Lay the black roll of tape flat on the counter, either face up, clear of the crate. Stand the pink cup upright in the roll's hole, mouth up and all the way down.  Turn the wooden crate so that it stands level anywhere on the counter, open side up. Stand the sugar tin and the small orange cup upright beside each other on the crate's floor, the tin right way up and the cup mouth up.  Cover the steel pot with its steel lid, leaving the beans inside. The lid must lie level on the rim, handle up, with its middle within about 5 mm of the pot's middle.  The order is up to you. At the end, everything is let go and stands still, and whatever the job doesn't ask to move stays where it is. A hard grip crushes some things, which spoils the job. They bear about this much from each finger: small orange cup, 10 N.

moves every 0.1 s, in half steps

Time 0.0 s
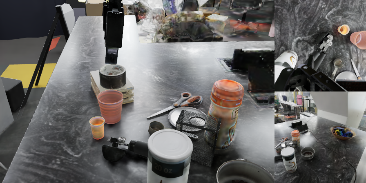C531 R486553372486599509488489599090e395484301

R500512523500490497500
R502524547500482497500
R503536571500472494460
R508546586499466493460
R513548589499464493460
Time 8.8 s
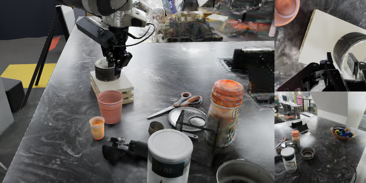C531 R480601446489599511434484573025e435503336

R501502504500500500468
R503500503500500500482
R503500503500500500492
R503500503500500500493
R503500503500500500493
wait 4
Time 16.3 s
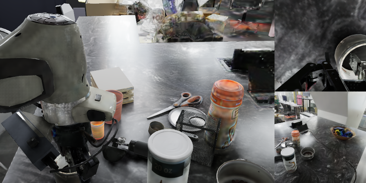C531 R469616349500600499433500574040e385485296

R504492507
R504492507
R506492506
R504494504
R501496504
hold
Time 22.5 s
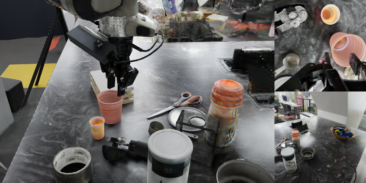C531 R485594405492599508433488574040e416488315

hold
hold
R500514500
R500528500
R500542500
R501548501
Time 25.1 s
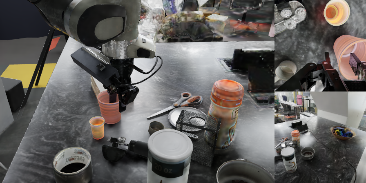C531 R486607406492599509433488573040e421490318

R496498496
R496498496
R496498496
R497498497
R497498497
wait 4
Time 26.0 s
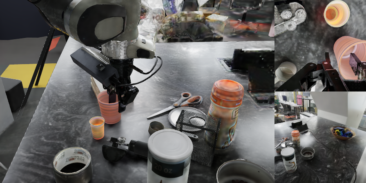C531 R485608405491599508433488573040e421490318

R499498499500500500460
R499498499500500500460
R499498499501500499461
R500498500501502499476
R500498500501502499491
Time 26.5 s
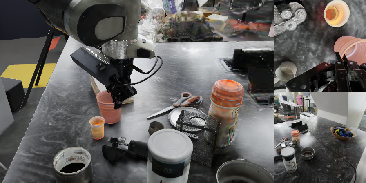C531 R485607405491599508433488573004e421490318

hold
hold
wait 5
R499492499
R497484497
R500464497
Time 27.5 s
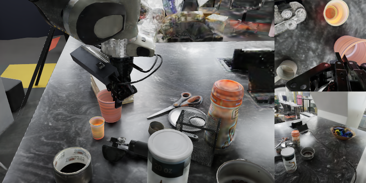C531 R486606406493599509433488574004e420489318

R501448496
R503430489
R506416483
R505408466
R502408452500500506496
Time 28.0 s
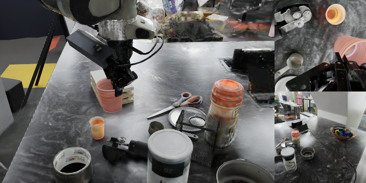C531 R487594402495600508434491574004e414487314

R492424434501498507496
R482442421503496508496
R478462425503494508496
R468482418504494507496
R461494414503494506496
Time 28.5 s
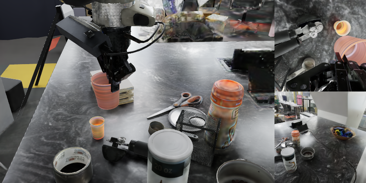C531 R485584390494600507435491575004e404485307

R458500414503494506496
R455504408503496506496
R454506407504496507496
R454508410506496506496
R453510408506494506496
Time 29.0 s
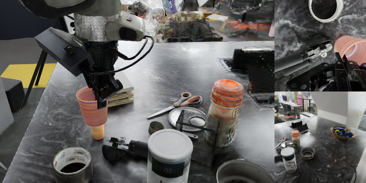C531 R478586374493600507435491575004e392484299

R454512410504494504496
R456510417506494503496
R466506441506494503496
R470504451506496503496
R476502459506496503496
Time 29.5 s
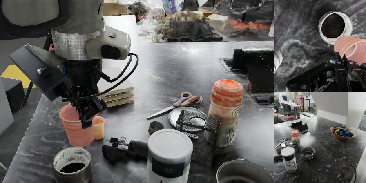C531 R472589361494600506435491575004e382486293

R478502462507494504496
R483502466507494504496
R484500470507494504496
R487498476506496503496
R489496480506496503496
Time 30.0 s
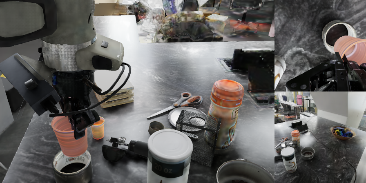C531 R470590355493600506435491575004e377487290

R489496480506494503496
R490496482506494503496
R490496482506494503496
R494494486506496503496
R496492490506496503496
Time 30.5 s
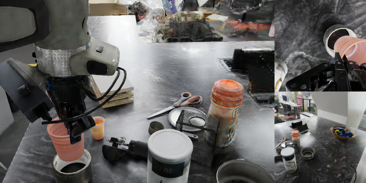C531 R468591352494600507435491575004e374488289

R497492494504494504496
R499492496504494504496
R499492499504494504496
R499492499504494504496
R499492499504496504496
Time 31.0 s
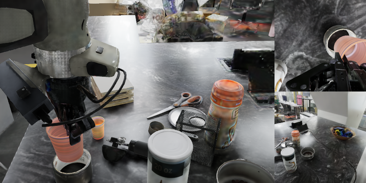C531 R468591352493599507434490575004e374488289

R500492500
R500492503
R501494504
R500496506
R501498504
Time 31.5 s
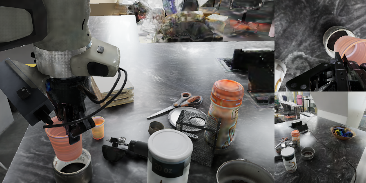C531 R468590351492599509433488574004e373489289

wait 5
R503510500
R503518497
R503534497
R504550496
R506566497
R507572499
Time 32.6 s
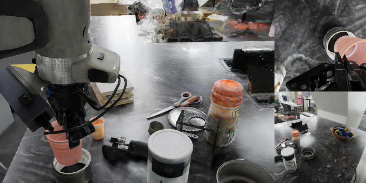C531 R468594351491599508434488574004e375488290

R508562500
R507554501
R507546501
R506542503
R504540501
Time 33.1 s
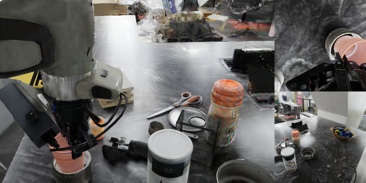C531 R468600351491599508434488574004e378487292

R504538501
R504538501
R504538501
R503536500
R501532501
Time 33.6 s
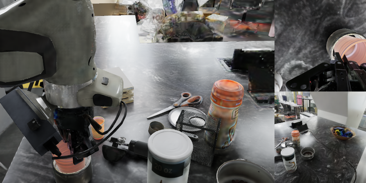C531 R468604351491599508434488574004e380486293

R501526501
R503520503
R503518503
R503518503
R501516501
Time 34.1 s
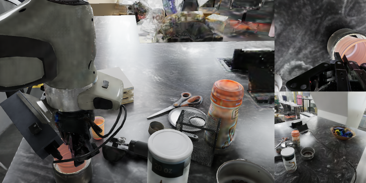C531 R469606351491599508434488574004e381486293

R499512501
R499506501
hold
hold
hold
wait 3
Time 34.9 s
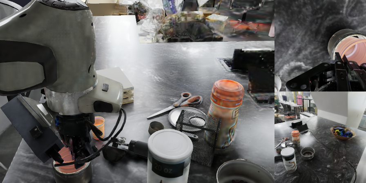C531 R469607351492599508433488574004e382486293

hold
hold
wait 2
R500500500500500500528
R500500500500500500528
R500500500500500500528
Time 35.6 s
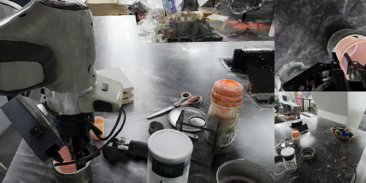C531 R468607351492599508433488573021e382486293

R500500500500500500517
R500500500500500500505
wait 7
R501486499
R501472499
R501450507499498499500
R500432514496494499500
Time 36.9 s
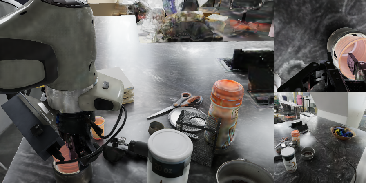C531 R469606351492599509433488573032e382486293

R499424533493488496500
R498424545487482493500
R498440562483476489500
R501456574477472486500
R502472561479478487500
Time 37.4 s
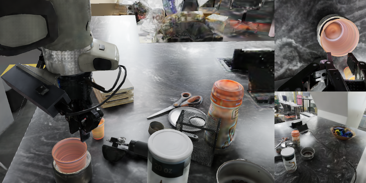C531 R468595363497600505423495563032e381486294

R505486566479476487540
R510494572479474487540
R513496566480478489540
R515498579484476485540
R516500586487474482533
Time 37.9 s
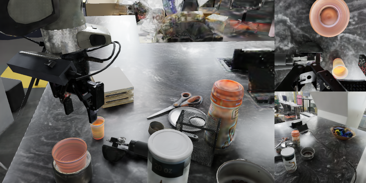C531 R467594376505600497413506549075e385485299

R516500575489478483521
R512498582489476480509
R513496586490474476500
R512496573493478479500
R509498579494478477500
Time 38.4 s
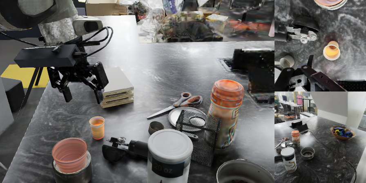C531 R467595390518598495407519532090e391485304

R512496585494474475500
R512496568494480477500
R509496576497480475500
R512496582498476470500
R511496592500472466500
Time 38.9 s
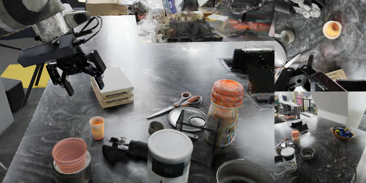C531 R467595403535594498407534515090e395485308

R508498595501472465500
R508498592501474465500
R512498588503476466500
R513496583504476465500
R516494580505478466500
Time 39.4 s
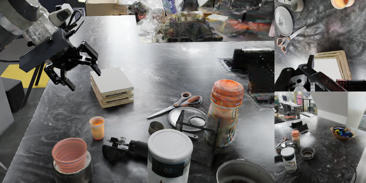C531 R465596418554584507416555497090e401486314

R516494578505480466500
R516492578507480467500
R516492575507482465500
R516490575505482463500
R515490576508482460500
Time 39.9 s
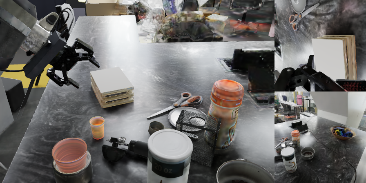C531 R465597430568571519431571486090e408488319

R512490576508484460500
R513488561508490469500
R513492555507492473500
R516490552508492474500
R519488549510492473500
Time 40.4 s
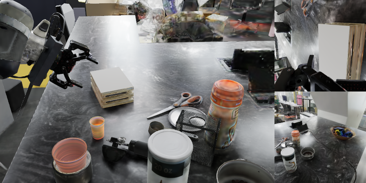C531 R465599437577559527445581480090e414491325

R519488541510496479500
R517488537510498484500
R519488532510500484500
R519488532510498484500
R519490532510498484500
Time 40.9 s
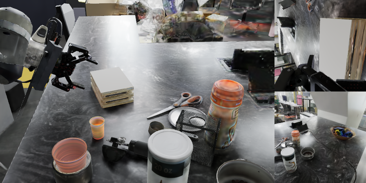C531 R465602440579553530451585479090e418493329

R519494532510498484500
R520488528510500487500
R519484527510502490500
R519478524511502491500
R517474522511502491500
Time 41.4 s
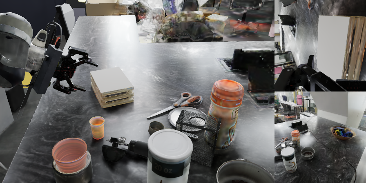C531 R465604442580551531453586478090e419494331

R519472521511502491500
R517472520510502493500
R514478517508502494500
R509488511504502496500
R504496507
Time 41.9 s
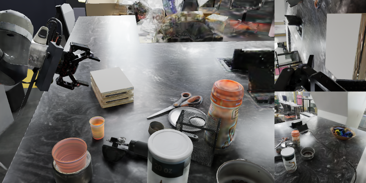C531 R467600444582547532456588483090e420494331

hold
hold
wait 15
R504504499
R507508499
R510514501
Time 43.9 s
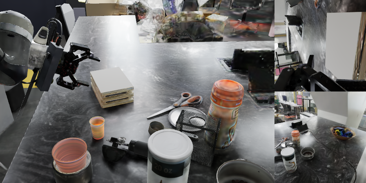C531 R467601444582547532457588483090e420495332

R514520503
R516524504
R517528506
R517530508
R516530510
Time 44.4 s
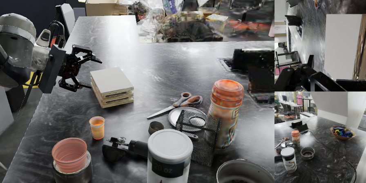C531 R469603444583546532458589482090e422496333

R514526511
R510522510
R507516510
R504512507
R504510507
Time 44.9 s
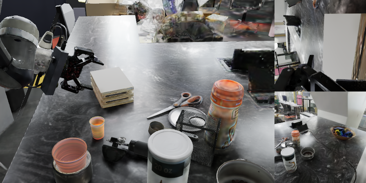C531 R470604445583547532457588482090e423497334

R506510506
R504510504
R503510503
R500506503
R499502504
